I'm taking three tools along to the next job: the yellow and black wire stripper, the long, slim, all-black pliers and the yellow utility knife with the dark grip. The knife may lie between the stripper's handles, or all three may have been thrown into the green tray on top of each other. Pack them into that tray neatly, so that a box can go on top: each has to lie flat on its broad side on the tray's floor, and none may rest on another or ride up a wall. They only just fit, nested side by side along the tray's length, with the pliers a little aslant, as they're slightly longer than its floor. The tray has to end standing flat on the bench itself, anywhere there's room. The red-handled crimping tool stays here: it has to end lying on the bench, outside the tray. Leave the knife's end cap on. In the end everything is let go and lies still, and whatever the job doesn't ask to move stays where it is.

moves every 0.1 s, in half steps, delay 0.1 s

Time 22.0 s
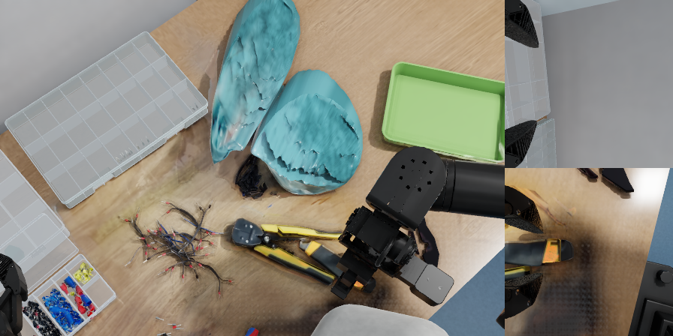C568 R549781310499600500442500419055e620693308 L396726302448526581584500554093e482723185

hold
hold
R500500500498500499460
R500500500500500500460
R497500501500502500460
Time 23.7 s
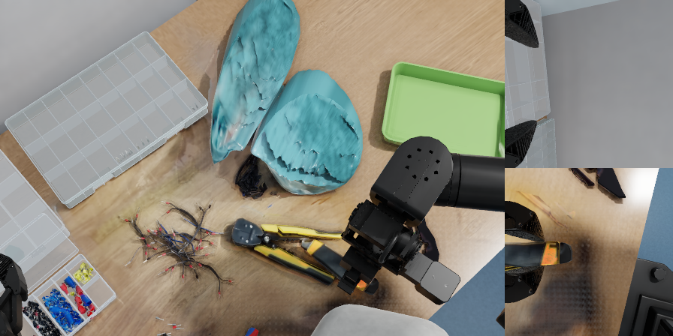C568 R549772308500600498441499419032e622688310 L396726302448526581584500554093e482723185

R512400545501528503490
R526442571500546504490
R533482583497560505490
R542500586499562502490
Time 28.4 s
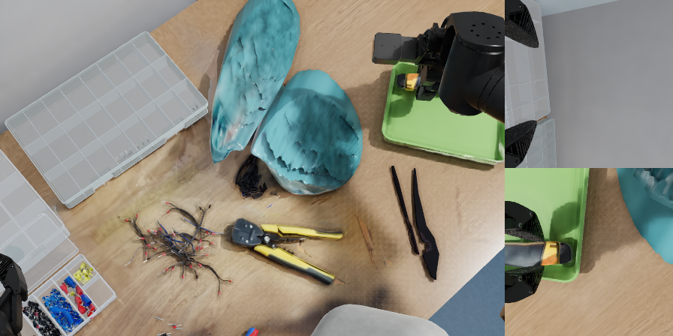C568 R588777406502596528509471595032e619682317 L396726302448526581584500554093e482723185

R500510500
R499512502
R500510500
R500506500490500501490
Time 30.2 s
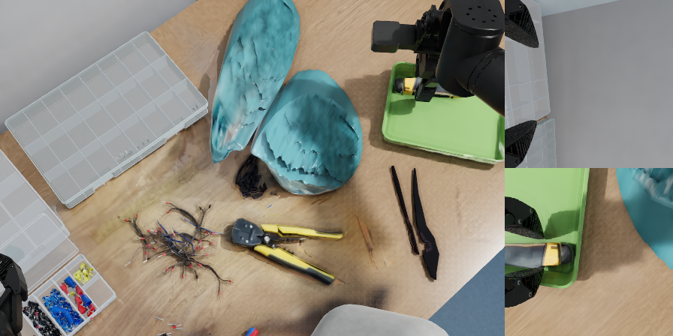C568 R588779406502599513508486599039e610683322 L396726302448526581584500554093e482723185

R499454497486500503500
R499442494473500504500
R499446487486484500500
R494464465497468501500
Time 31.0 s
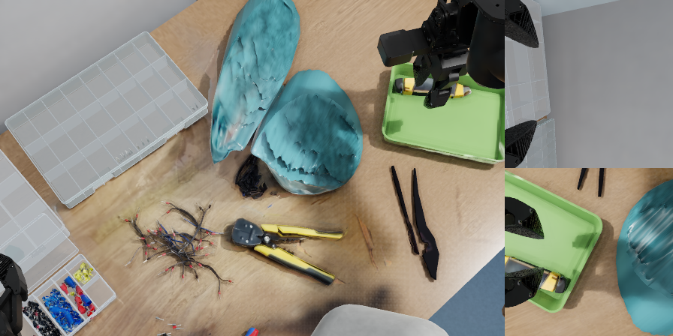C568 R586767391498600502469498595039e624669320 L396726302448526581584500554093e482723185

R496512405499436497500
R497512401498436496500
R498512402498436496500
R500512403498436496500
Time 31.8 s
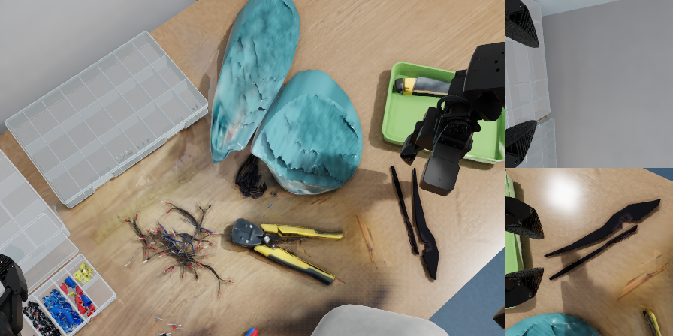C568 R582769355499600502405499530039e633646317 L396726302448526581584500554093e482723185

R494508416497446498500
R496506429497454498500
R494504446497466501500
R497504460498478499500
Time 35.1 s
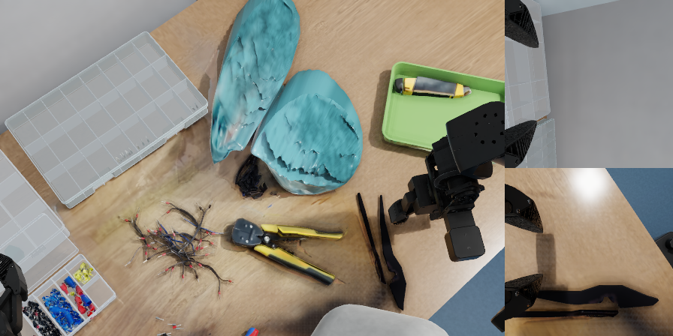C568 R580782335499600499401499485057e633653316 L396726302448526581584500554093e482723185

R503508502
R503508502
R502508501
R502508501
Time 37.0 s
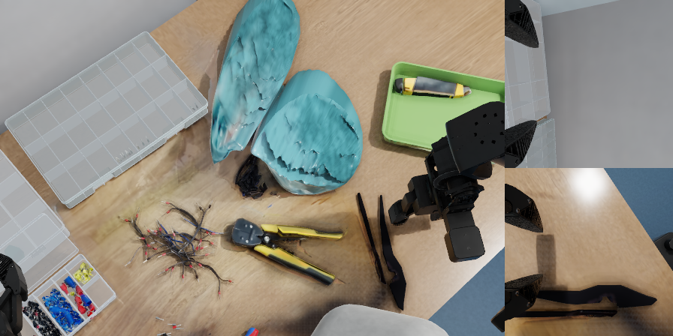C568 R580780335500600499401500486057e633652316 L396726302448526581584500554093e482723185

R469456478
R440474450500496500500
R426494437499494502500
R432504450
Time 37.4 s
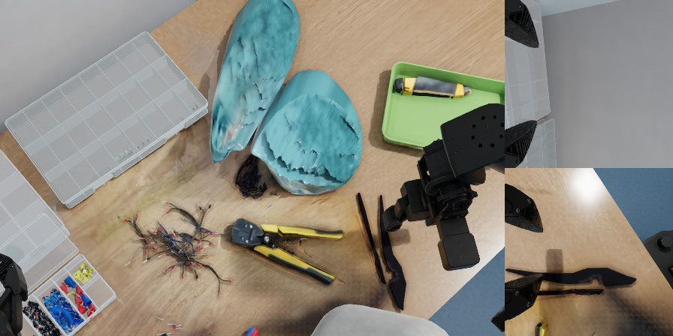C568 R574773328501600499401501484057e633649317 L396726302448526581584500554093e482723185

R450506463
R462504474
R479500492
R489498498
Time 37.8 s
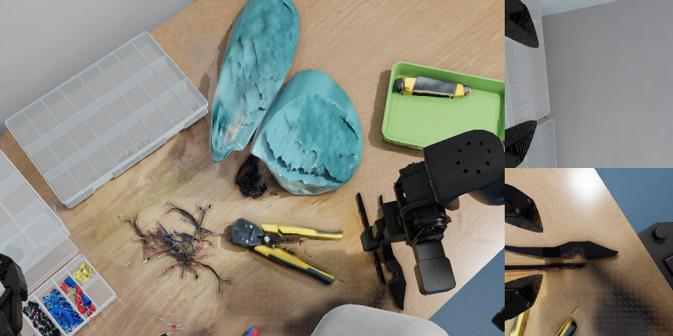C568 R565775321501600499401501484057e633658316 L396726302448526581584500554093e482723185

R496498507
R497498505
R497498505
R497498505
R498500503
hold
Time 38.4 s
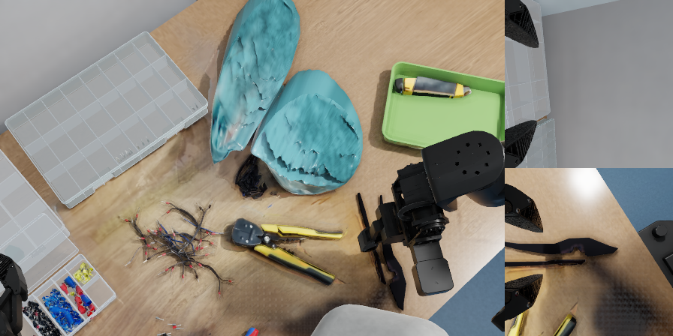C568 R564774321500600500401500484057e633659316 L396726302448526581584500554093e482723185

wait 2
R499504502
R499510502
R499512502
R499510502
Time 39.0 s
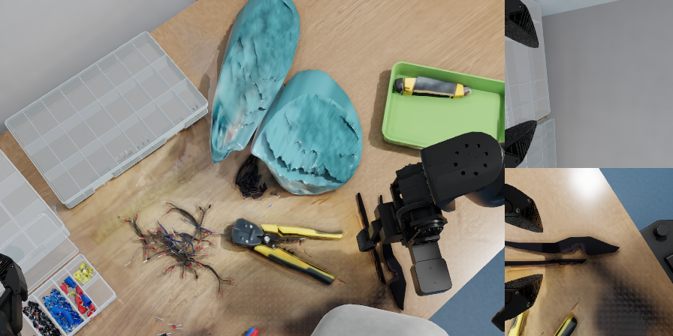C568 R564775321500600500401500484057e633660315 L396726302448526581584500554093e482723185

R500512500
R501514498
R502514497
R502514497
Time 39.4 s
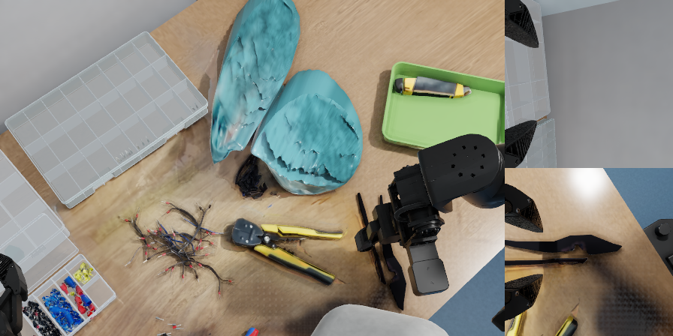C568 R564778322500600500401500484057e633663315 L396726302448526581584500554093e482723185

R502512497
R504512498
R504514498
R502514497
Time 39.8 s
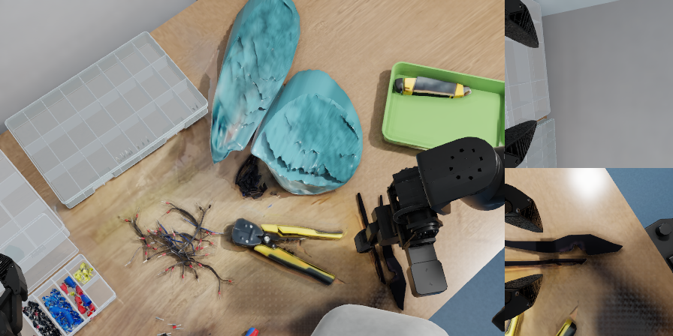C568 R564780322500600500401500484057e633665314 L396726302448526581584500554093e482723185

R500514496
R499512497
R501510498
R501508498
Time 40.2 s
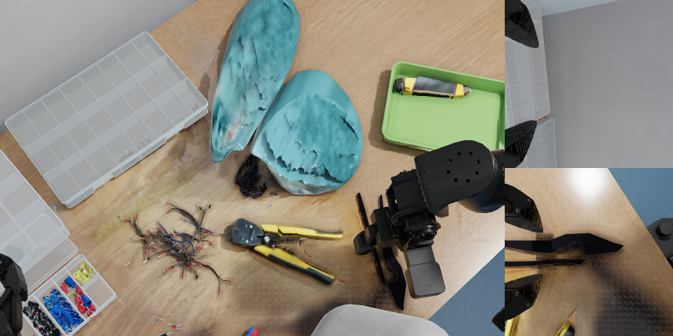C568 R564782322500600500401500484057e632667314 L396726302448526581584500554093e482723185

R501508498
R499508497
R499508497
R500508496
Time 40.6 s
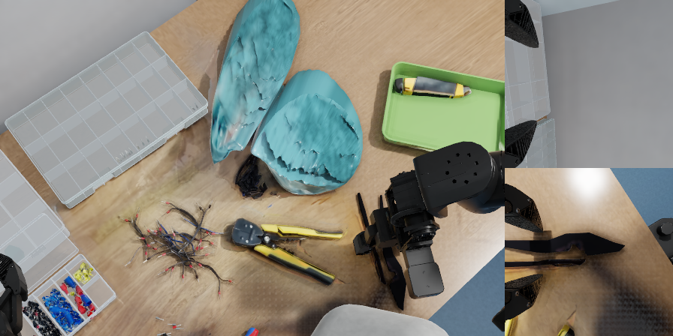C568 R564784322500600500401500484057e632668314 L396726302448526581584500554093e482723185

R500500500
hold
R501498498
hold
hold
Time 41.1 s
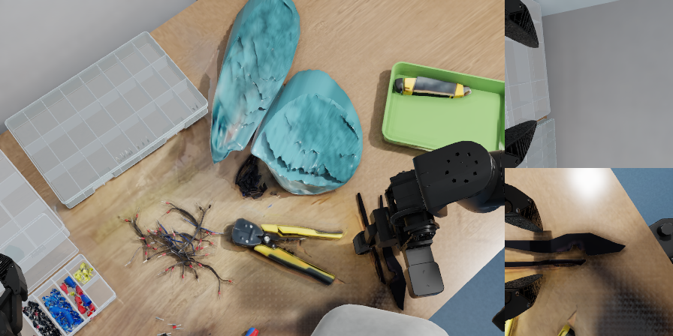C568 R564784322500600500401500483057e632668314 L396726302448526581584500554093e482723185

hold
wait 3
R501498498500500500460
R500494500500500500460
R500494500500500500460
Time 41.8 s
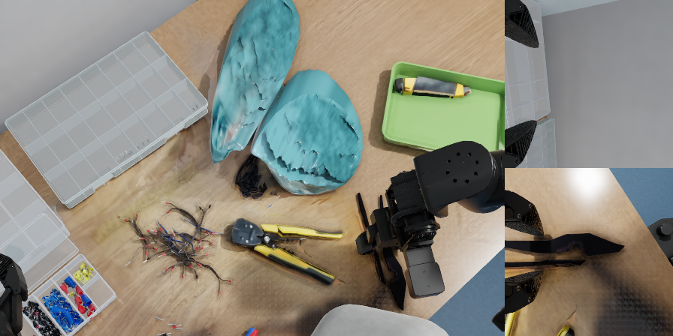C568 R564783322500600500401500483042e632668314 L396726302448526581584500554093e482723185

R498498499500500500466
R500500500500500500466
R500500500500500500466
hold
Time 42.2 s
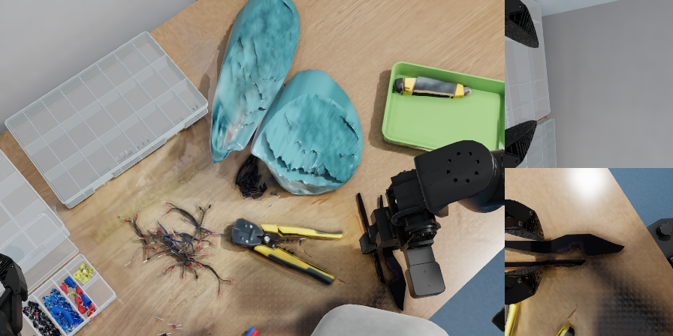C568 R564783322500600500401500483035e632666314 L396726302448526581584500554093e482723185

R499484502
R499470502
R498432503
R499400502
R508396524503486499490
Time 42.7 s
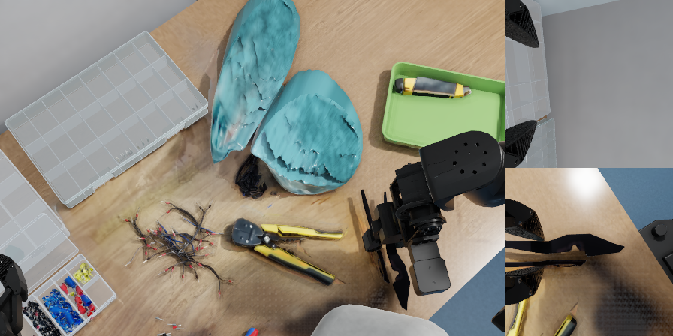C568 R564773321500600499401500484035e633658316 L396726302448526581584500554093e482723185

R515406543504476498490
R522444562505470496490
R525480568504464498490
R532496573504466498490
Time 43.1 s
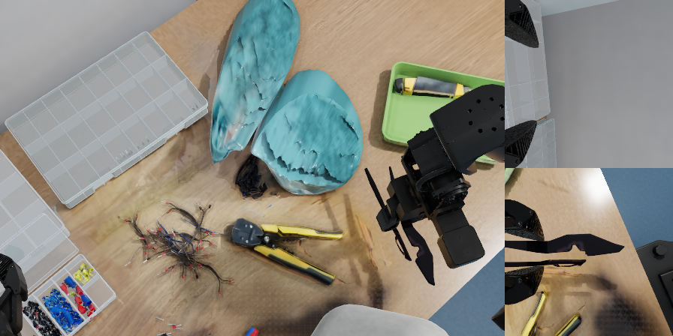C568 R569758328503600499406502465035e632642317 L396726302448526581584500554093e482723185

R529496573506466499490
R528498572507466497490
R526498571505466496490
R524496570504466498490
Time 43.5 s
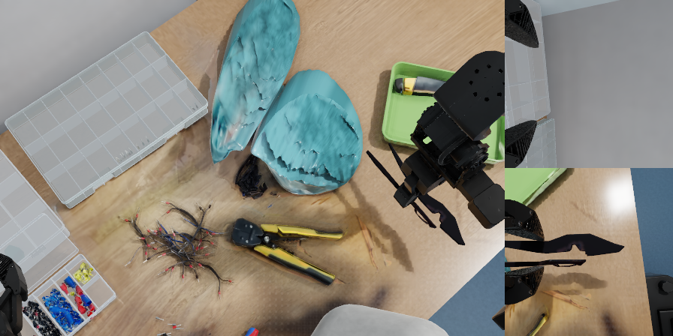C568 R576758341506600502420506441035e632647318 L396726302448526581584500554093e482723185

R523496572504468500490
R520494565504472500490
R517494556504474500490
R514494549504476500490
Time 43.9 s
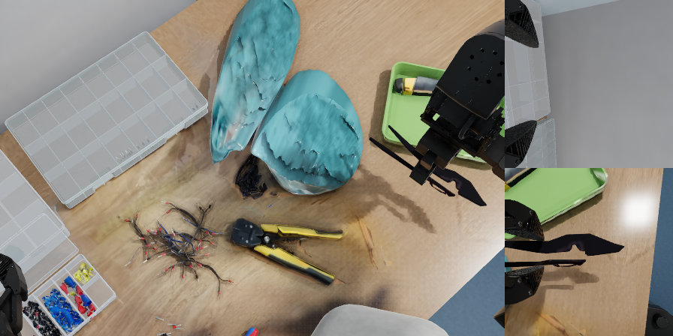C568 R582759353506600505436508423035e631655318 L396726302448526581584500554093e482723185

R515494543504478500490
R513496539504478500490
R520496539504478498490
R521498537504478498490
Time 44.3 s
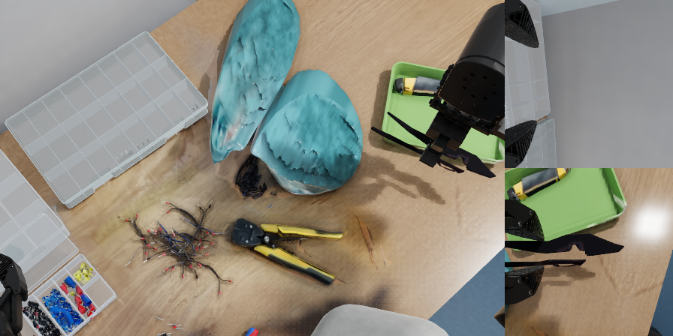C568 R586758362505600509450510414035e631654318 L396726302448526581584500554093e482723185

R520498539504476498490
R527498543502472497490
R529500547504470498490
R538500555505466496490
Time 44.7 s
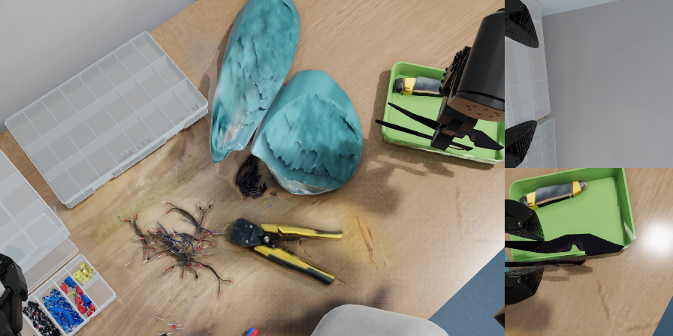C568 R589758371503599512468512406035e632650318 L396726302448526581584500554093e482723185

R545502559505464496490
R549508562505464496490
R552514564505464496490
R544538550503472495490
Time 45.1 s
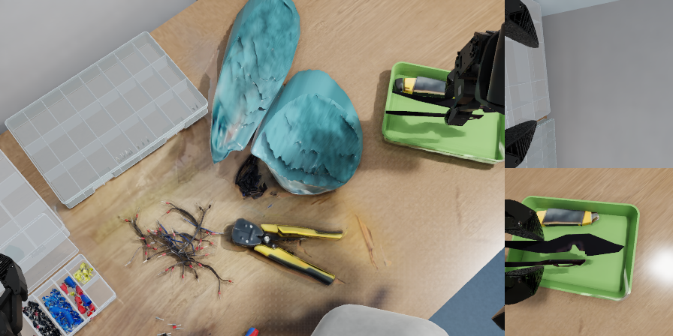C568 R595759384499599516496516401035e632644318 L396726302448526581584500554093e482723185

R539556539503478495490
R514558519500488500490
R510544511
R500520507
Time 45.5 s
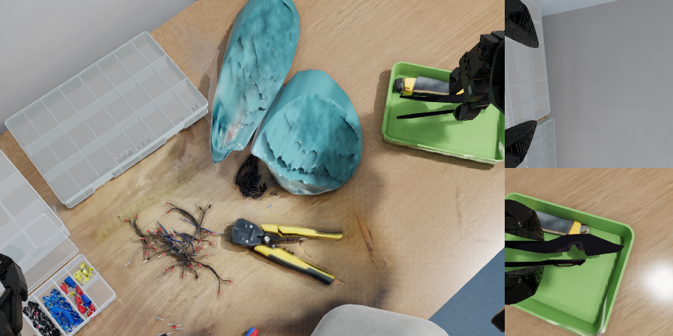C568 R601769390499599517510517402035e632653317 L396726302448526581584500554093e482723185

R498502506
R501494510
R499494509
R499496509
R500496507
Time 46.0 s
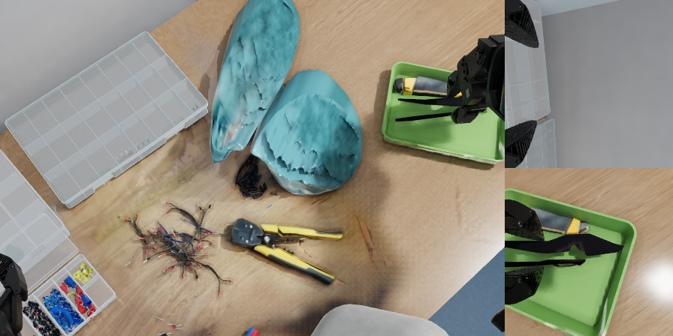C568 R601771390498599517510517402035e632656317 L396726302448526581584500554093e482723185

R502498504
R501498503
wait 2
R499504502
R496510502500498500490
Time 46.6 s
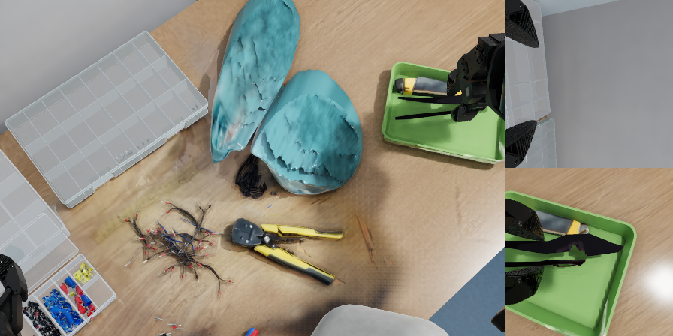C568 R601771391498598517510517402035e632657317 L396726302448526581584500554093e482723185

R497510501
R497510501
R498512499
R498514496
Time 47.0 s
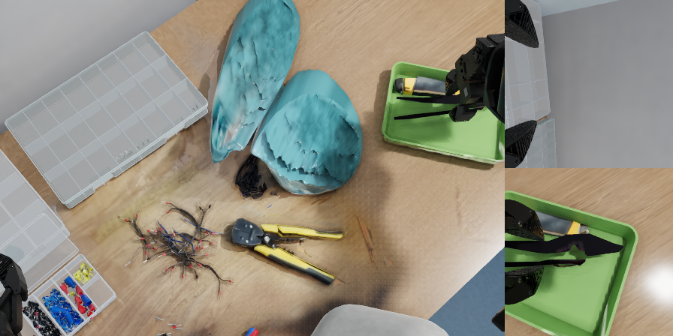C568 R600772391498598518510518402035e632659316 L396726302448526581584500554093e482723185

R500514496
R501516498
R499512497
R499512497
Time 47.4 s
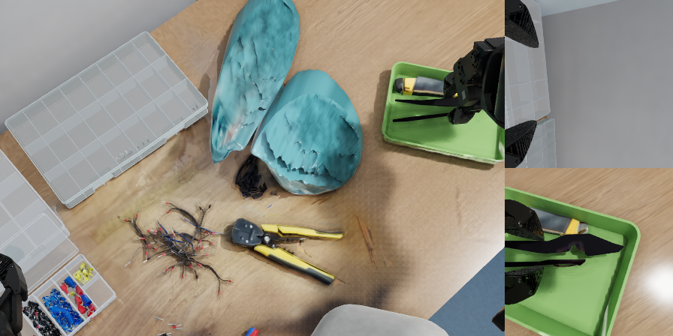C568 R600775391498598518510518402035e632662316 L396726302448526581584500554093e482723185

R499512497
R500516496e495502504
R499514497e495500504
R500512500
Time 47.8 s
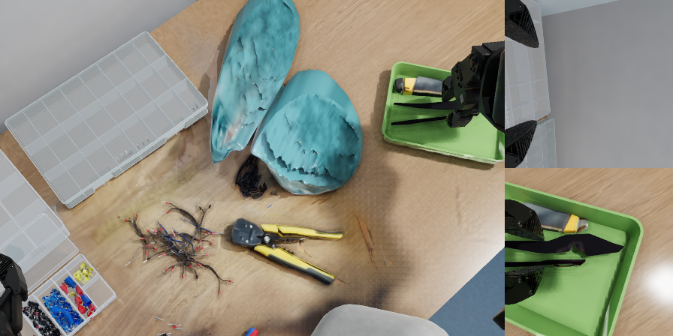C568 R600777391498598517510517402035e631664316 L396726302448526581584500554093e482723185

R498510499
R499512497
R501512498
R499512497
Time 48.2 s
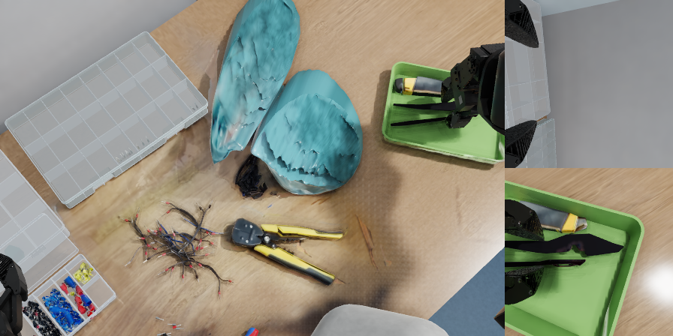C568 R600779391498598518510518402035e631665316 L396726302448526581584500554093e482723185

R499508502500504500490
R500504507500510500490
R502504508500514500490
R500502512500514500490e487504509
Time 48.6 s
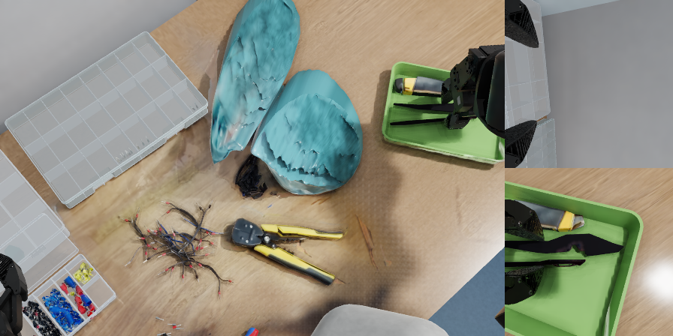C568 R601781392499598518505518402035e630667316 L396726302448526581584500554093e482723185

R498500506500508500490e492498509
hold
hold
hold
